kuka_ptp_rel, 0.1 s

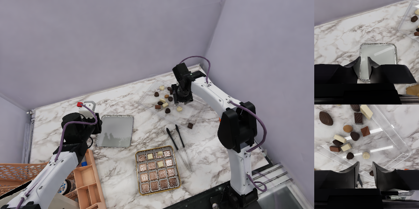R joints 5 130 114 -54 5 14, 492 -276 73, 34 -7 -94, -20 -98 0, 43. L joints -14 113 72 9 6 4, 516 169 97, 80 -29 -53, -35 -94 0, 26. Camera 125 -10 756, 50 -17 -85, -34 -94 -1

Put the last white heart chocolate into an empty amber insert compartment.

R: PTP_REL {A1 -0.02, A2 0.24, A3 -0.66, A4 0.84, A5 -0.01, A6 -0.01}
R: GRIP(41.5)
L: GRIP(26.4)
